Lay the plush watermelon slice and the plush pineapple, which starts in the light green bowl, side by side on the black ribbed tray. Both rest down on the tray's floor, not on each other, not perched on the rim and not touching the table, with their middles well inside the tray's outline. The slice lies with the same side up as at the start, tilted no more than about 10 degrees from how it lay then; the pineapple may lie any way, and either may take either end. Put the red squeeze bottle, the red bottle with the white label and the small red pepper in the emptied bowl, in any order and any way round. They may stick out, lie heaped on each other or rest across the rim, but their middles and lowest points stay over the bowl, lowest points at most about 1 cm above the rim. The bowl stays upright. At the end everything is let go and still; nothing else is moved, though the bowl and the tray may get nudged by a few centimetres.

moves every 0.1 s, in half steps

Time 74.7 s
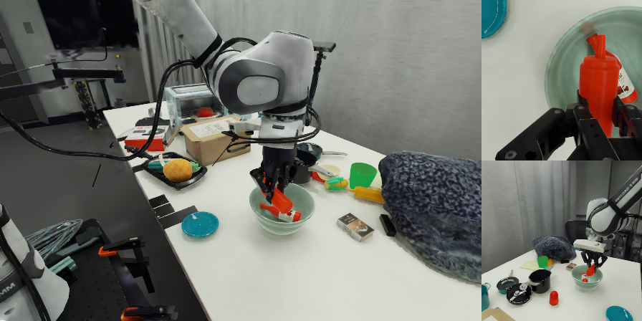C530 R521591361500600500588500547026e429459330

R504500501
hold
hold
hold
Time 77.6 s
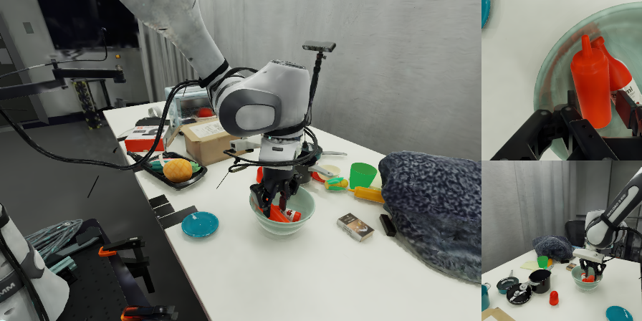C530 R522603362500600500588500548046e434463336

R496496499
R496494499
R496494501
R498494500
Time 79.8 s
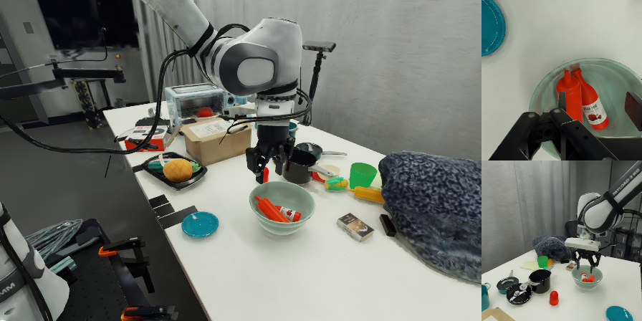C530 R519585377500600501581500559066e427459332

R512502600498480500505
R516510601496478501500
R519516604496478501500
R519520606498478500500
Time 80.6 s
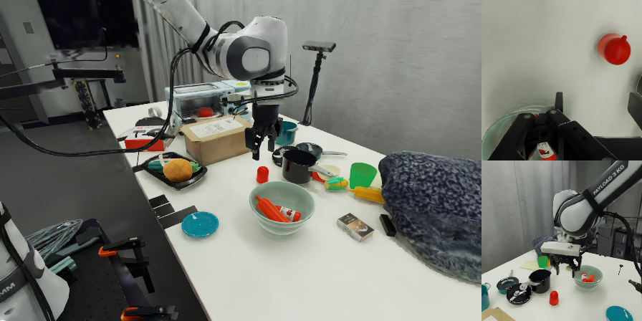C530 R518584403501600499569500573069e430464343

R516528566500484502500
R513530565501484504500
R512528559501486504500
R511532553503488503500
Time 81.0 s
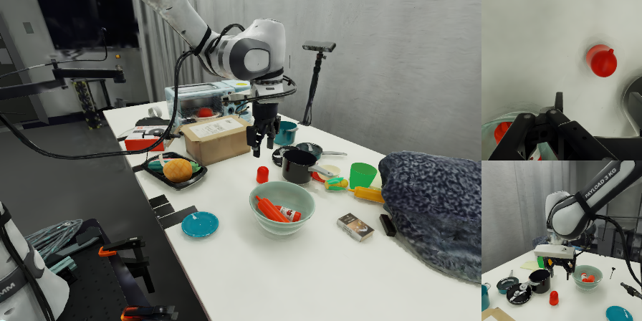C530 R519586409501600498565500576069e431467347

R511536545503490503500
R510536541503492503500
R509536539503492503500
R509536539503492503500
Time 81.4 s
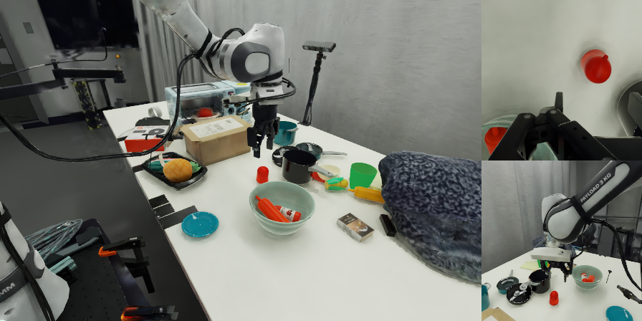C530 R519588412502600498563501578069e432469349

R507536537503492503500
R507536537505494505500
R508532533505494505500
R507528529505496505500
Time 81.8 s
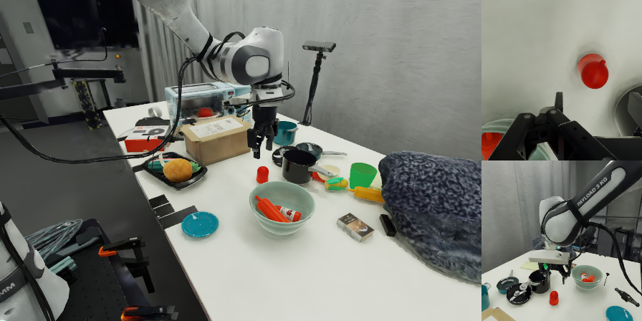C530 R519590414501600497562501579069e433470351

R508524527505496503500
R506522525505496503500
R506520523505496503500
R506522523505496503500
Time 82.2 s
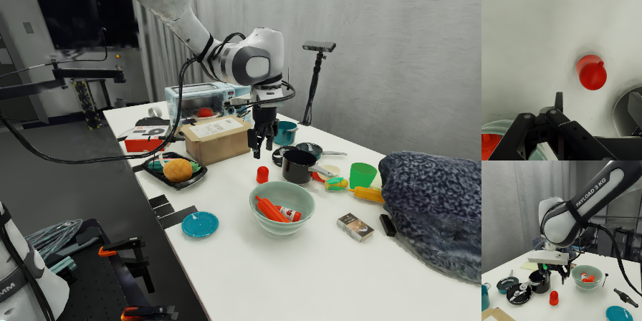C530 R519590415501600497562501579069e433471351

R507520521505496503500
R508516515
R508510506
R507502502
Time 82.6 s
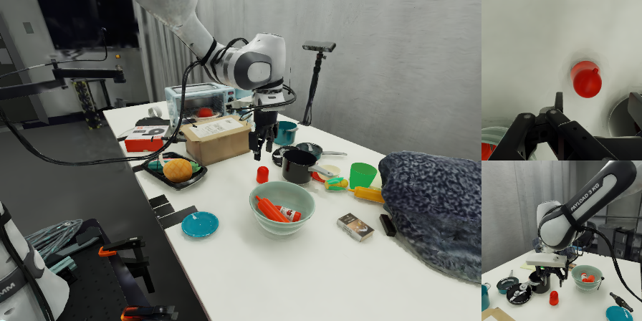C530 R520593417500600499560501580069e435473353

R502496500
R500494500
R498496500
R496496499
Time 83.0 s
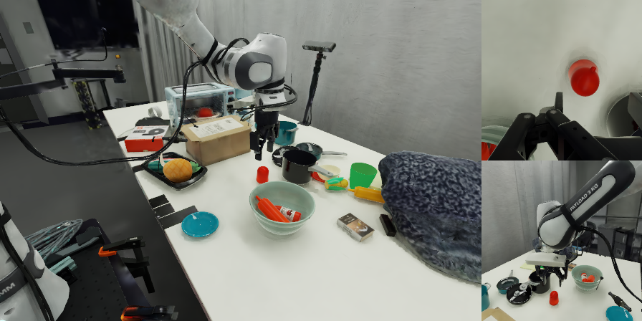C530 R520593417500600499560500580069e435473353

R496498499
R495498497
R495498497
R495498497
R495498497
R498526499502502500500
R500554500504504499500
R502576500
R506584499
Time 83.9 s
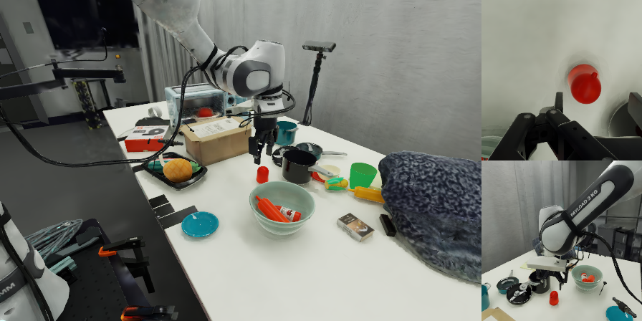C530 R520598418500600502561499579069e436474354

R508580500
R509568504501500498500
R510556508
R510544508
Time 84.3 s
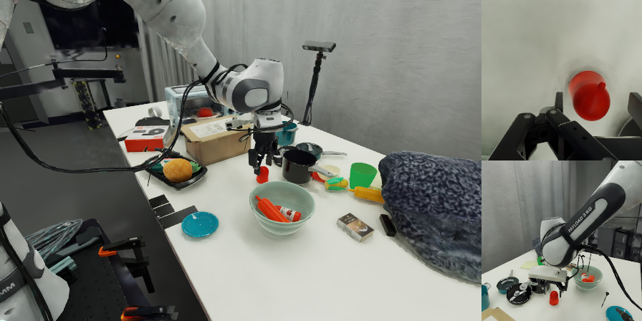C530 R520607418501600502562498578069e438478357

R510534508502500500500
R510528508
R507524502
R503520497496498501500
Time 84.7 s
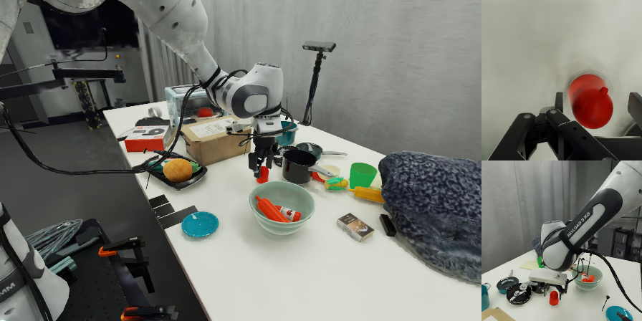C530 R520610418501600503562497578069e439480357

R501518498
R499516494494496501500
R498514490492494502500
R498514492492494502460
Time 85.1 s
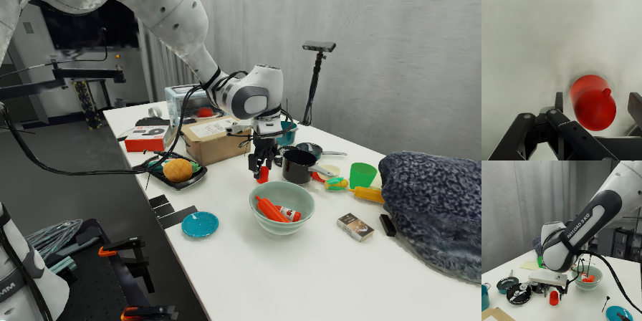C530 R520611417501600503562497578067e440480358

R498512492492494502460
R498512492492496502460
R498510492492496502460
R499510494492496502460
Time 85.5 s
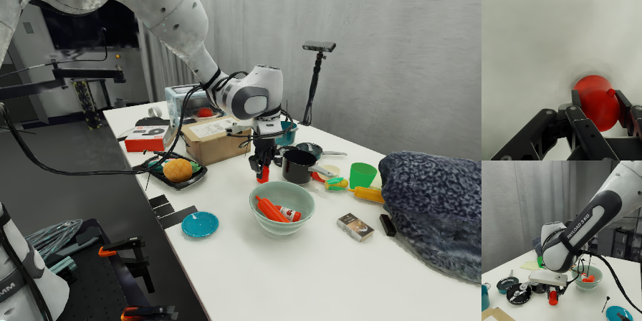C530 R520611417501600503561497579038e440480358

R498510492492496502462
R498510492492498502462
R501510494494498501462
R503510495
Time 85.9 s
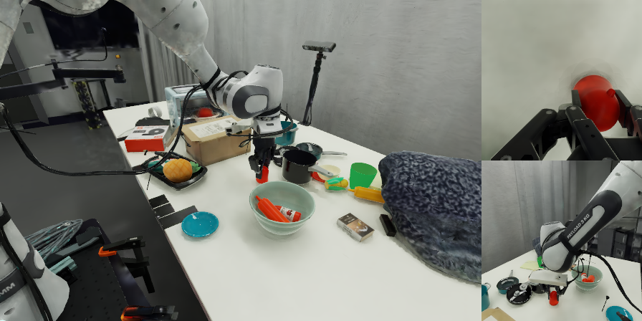C530 R519611417500600501560499580038e440480358

R503510495
R503510495
R503510495
R503510495
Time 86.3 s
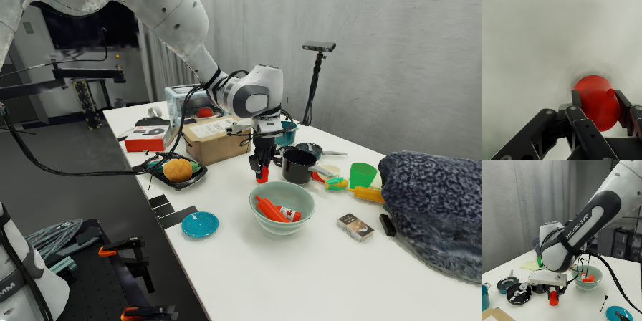C530 R519611417500600500560500580038e439480358

R503510495
R503510495
R503510495
R503510495
R503510495
R503510495
R503510495
R503510495
R503510495
R503510495
R503510495
R503510495
R503498495
R503484495
R503456495
R503430497500504500490
R503396495502522500490
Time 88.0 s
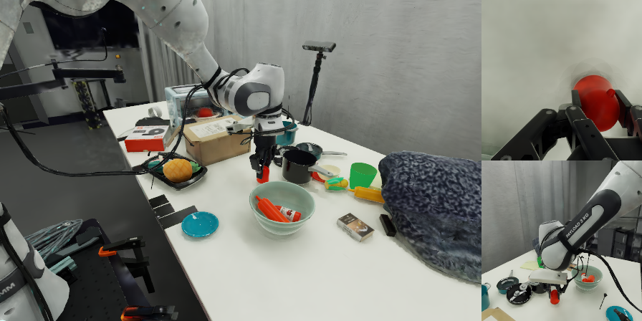C530 R520610416499600498559502580038e439480358

R502368493504538499490
R501356479505548497490
R500354465505554497490
R499376445506554499490
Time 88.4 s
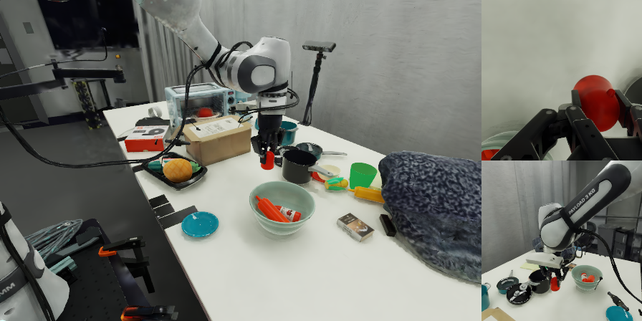C530 R523593413500600497576502565038e435474354

R498398431506552499490
R496426417506550501490
R496446408506550501490
R496462406506548501490
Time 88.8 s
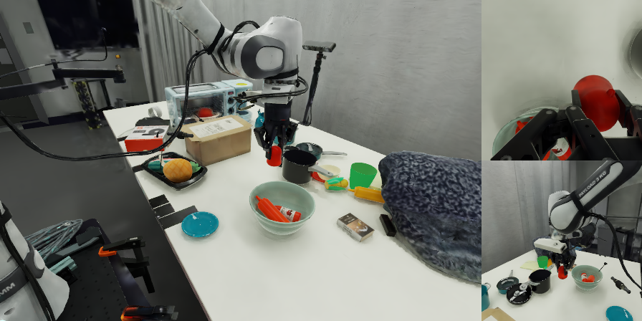C530 R526584400500600497590502544038e433468347

R496472406506548499490
R495478413506546499490
R496482423508542498490
R496482441509536496490
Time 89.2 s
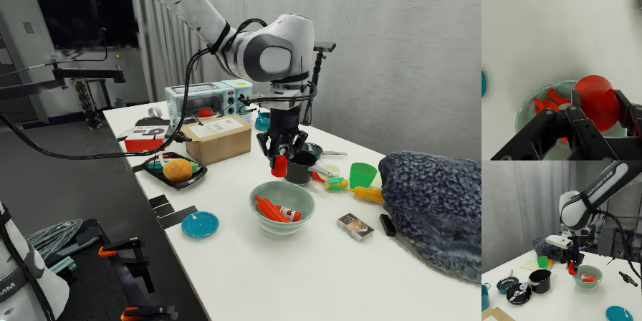C530 R528584386498600495597504523038e432465343

R498486455509530496490
R496488468511526493490
R498488476511522493490
R497486486511516493490
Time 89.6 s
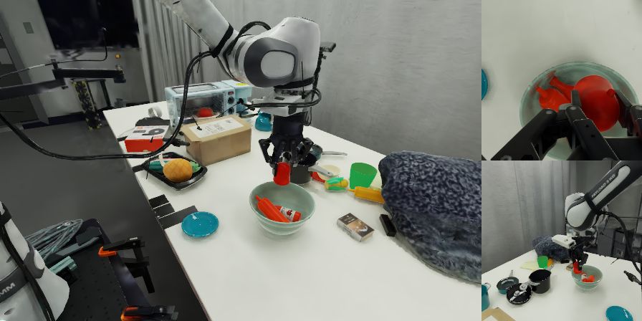C530 R529586380497600495599503512038e432465342

R496488493511512495490
R495490497511510495490
R496492499511510495490
R498494499511510493490
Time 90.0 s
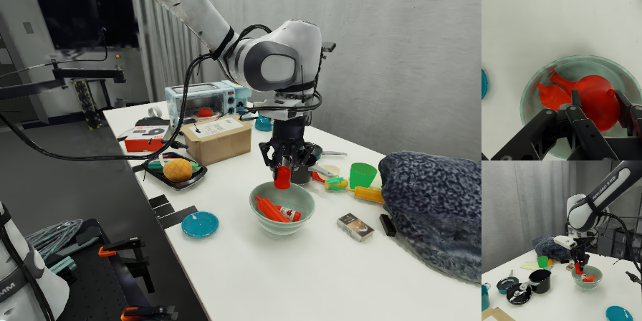C530 R528587378497600494599503510038e433465341

R498496499511510493490
R498496500511510495490
R499492504511508495490
R502488508513506495490
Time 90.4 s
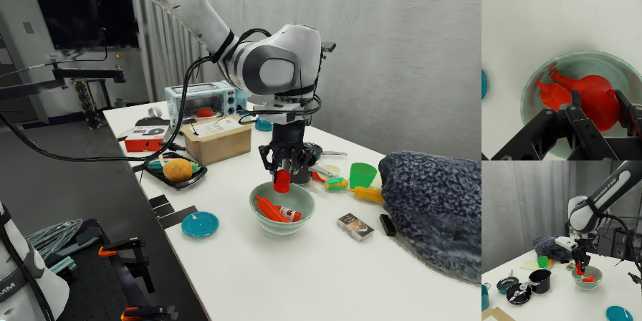C530 R528589376497600494600503507038e433465341

R502486510513506495490
R501486512513506495490
R499486513513506495490
R499486515513506495490
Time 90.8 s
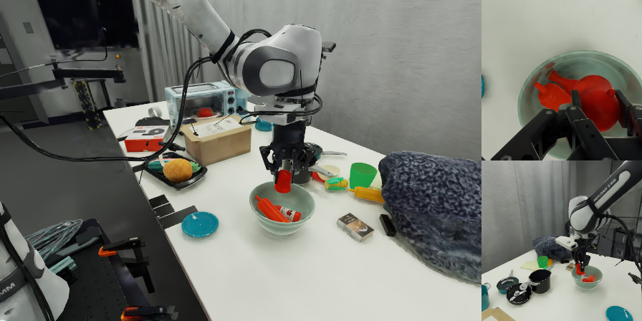C530 R529589376498600496600502506038e433464341

R497486511511504495490
R492486508508502498490
R491488506
R493492504
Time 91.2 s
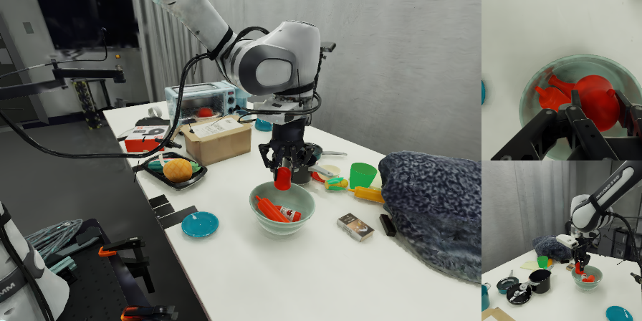C530 R529587377500600499600500505038e432463339

R497498503
hold
R502506500
R504504499
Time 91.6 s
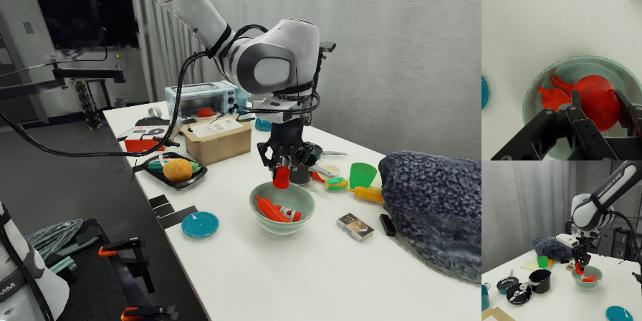C530 R528587377499600500600500505038e431463338

R504504499
R506504499
R506504499
R506504499
R504504499
R504504501
R509524504500502498490
R512540505503502495490
R510540506
R507544504
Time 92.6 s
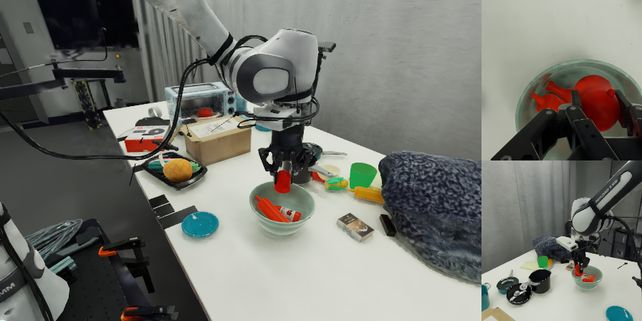C530 R529591378501600501600499503038e433464340

R505542503502500500490
R505536503
R505530503504498499490
R505522503
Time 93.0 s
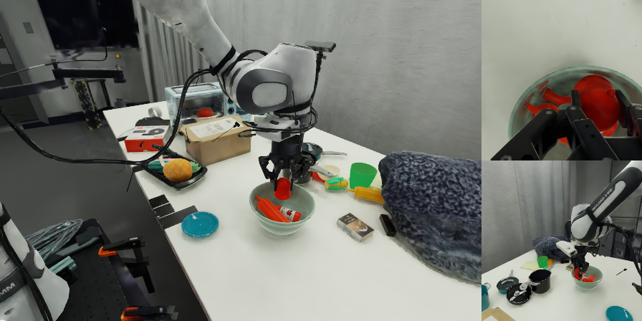C530 R530597378502600501600498501038e435467343

R505518505504498499490
R498512500502496500490
R493508498499494502490
R491504498499494502490
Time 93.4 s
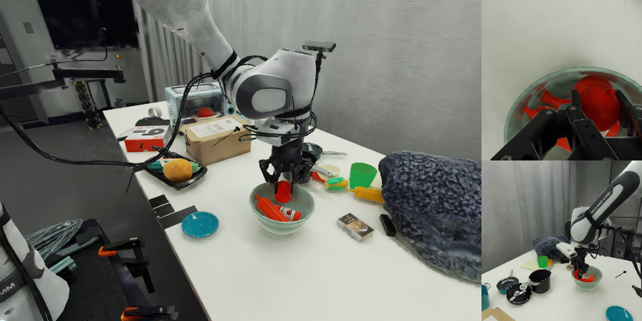C530 R530599378502600501600498501038e436467344

R488504495497492505490
R486504493497490505490
R486502493497492505520
R486500493497492505520
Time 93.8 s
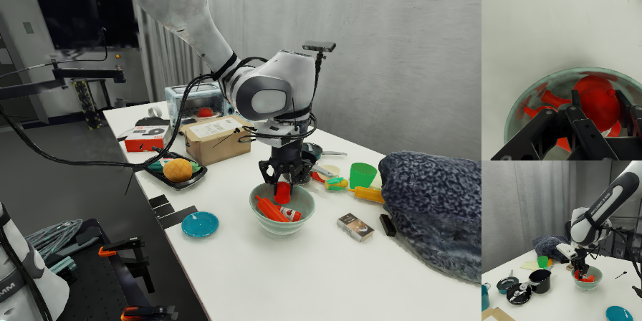C530 R530600378502600501600498502042e436468344

R488498495497494505520
R488498495497494505513
R488498495497494505500
R488498495497494505500
